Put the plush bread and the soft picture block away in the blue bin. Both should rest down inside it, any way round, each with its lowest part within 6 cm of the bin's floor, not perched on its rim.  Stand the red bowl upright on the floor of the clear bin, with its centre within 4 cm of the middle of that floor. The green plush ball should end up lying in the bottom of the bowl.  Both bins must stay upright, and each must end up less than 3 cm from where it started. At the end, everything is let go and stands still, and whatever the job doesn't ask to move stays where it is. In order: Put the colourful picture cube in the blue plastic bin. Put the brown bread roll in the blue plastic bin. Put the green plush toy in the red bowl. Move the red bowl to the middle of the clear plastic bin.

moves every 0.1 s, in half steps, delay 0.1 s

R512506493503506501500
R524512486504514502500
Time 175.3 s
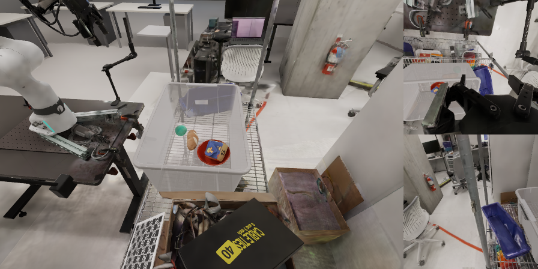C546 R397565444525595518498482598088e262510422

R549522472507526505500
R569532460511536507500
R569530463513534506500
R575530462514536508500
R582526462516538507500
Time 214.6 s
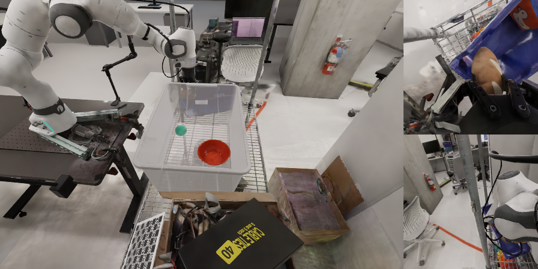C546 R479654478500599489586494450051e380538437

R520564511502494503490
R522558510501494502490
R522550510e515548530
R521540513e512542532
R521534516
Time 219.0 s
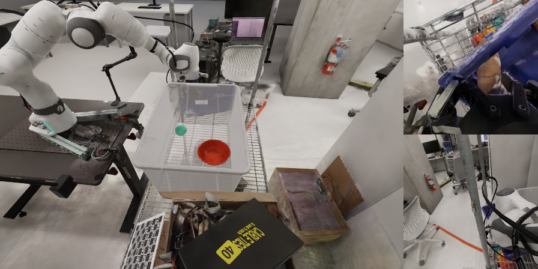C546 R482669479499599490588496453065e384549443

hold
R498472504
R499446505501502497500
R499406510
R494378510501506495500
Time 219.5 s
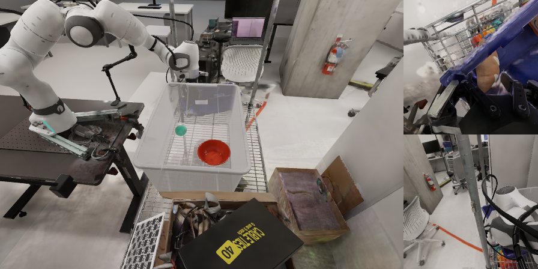C546 R482664480500600490588496453065e382545443

R493360511501508495500
R488356511501508495500
R488356503502506496500
R487360494502506496500
R490364474505492501500e456432479
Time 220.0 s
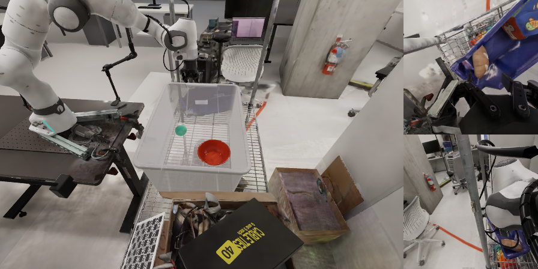C546 R483636482504600493587493451065e376532441

R490366455508480507500
R492374431513466511500
R494380413514460513500
R495410411517456513500
R496438417517452513500
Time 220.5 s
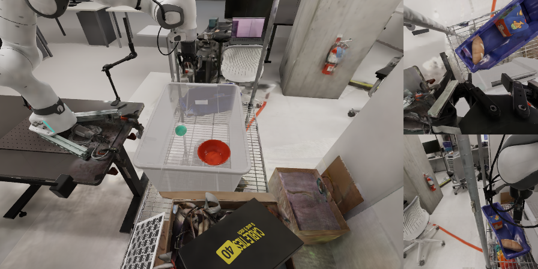C546 R481612470499600500594501467065e370522434

R497466430515450514507
R499484443515448514507
R502494448516448516510
R507496448518448515500
R511504443518450515508
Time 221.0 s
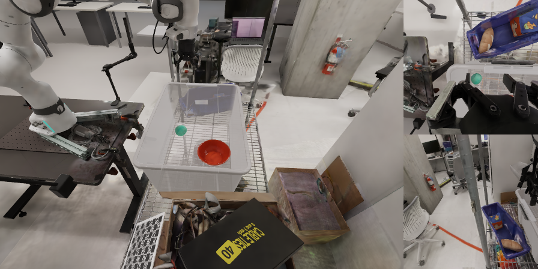C546 R477606457488599507599512499076e369521426

R516512440520450514500
R517524442520450514507
R519532445520450514500
R518542451518450515507
R520550454518450515500
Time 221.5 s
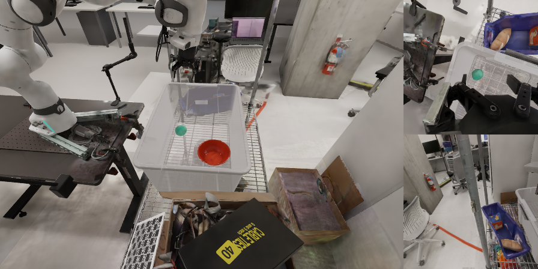C546 R474608445475596511593520532084e373526420

R521566453516454512505
R522580450513460511500
R522582450509468508500
R520590454507472508500
R519594457506474506500
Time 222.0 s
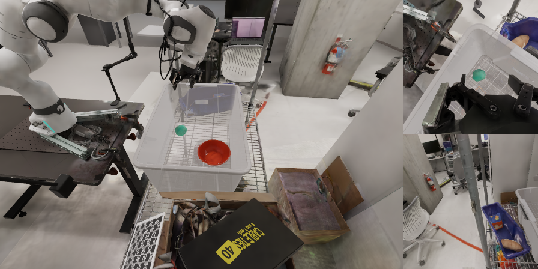C546 R473620438465593513580522556088e380535417

R518598460504476507500
R519576468502482503500
R520578470502484503500
R521580472501484502500
R521582472501484502500
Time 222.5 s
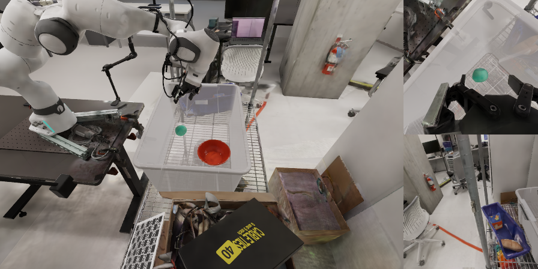C546 R472634434460591512571523566088e384544415

R522580474501486502500
R523574475500488500500
R524564477500488500500
R525554479499490498500
R523546480497492499500
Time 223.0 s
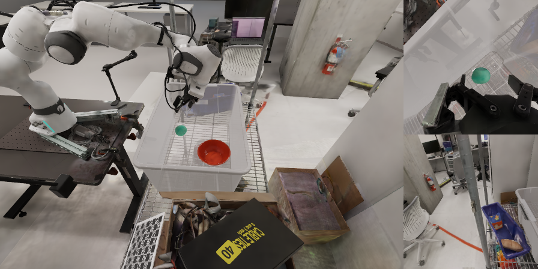C546 R472645432456589512565523572088e387551415

R522542483496494498500
R521538484496494498500
R521536484496494498500
R521536484496494498500
R522536485496494498500
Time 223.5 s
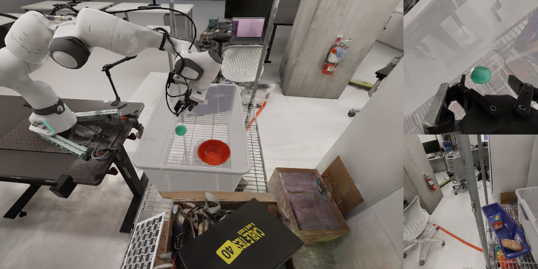C546 R472649431456589511563522574088e388554415

R522532485495496499500
R522528485495496499500
R521522488495498499500
R518518487495498499500
R516516488495498499500
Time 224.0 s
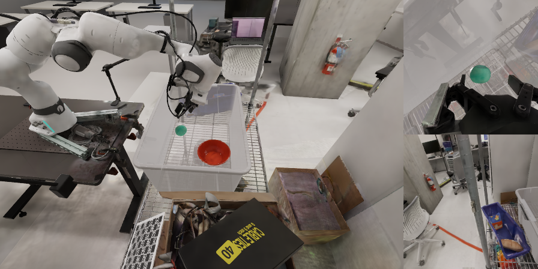C546 R472651430456589512563521575088e389557415

R515516487493498500500
R517512490495498499500
R520506491
R521496492
R517488490
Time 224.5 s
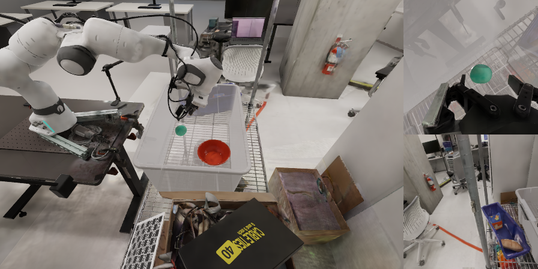C546 R473655430455589509561524575088e390560416

R511484491
R504488495
R499496498
R496500500
R494500501
